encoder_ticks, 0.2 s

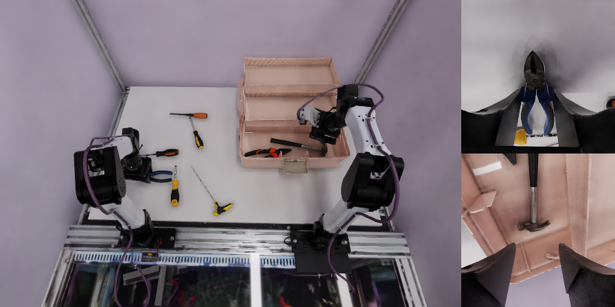R joints -7 95 82 -61 -18 -87, 364 -329 167, 33 28 -90, 94 -18 29, 58. L joints 13 93 48 -43 -8 -78, 246 356 15, 0 16 -99, 100 2 0, 42. Camera -205 -8 944, 52 2 -85, 3 -100 -1
1967,3124,2986,1358,1839,1063,58,2190,3103,2593,1555,1958,1156,42

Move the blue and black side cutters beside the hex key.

1967,3124,2986,1358,1839,1063,58,2187,3052,2672,1411,1961,1155,0
